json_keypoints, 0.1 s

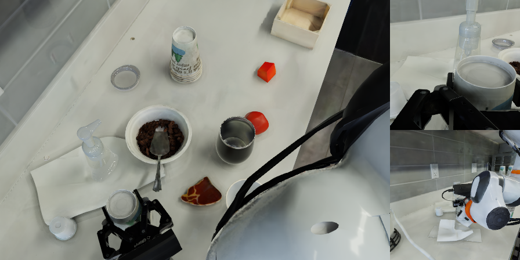R 480 180 98, 90 -39 -21, -40 -92 0, 66. Camera 242 255 789, 27 -38 -88, -81 -58 0
{"arm": {"points": [372.3, 226.9, 122.4, 497.1, 219.0, 97.4, 462.5, 140.2, 97.8]}}

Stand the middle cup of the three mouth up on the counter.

{"arm": {"points": [376.1, 229.0, 111.6, 500.9, 221.7, 86.9, 466.6, 142.8, 86.7]}}
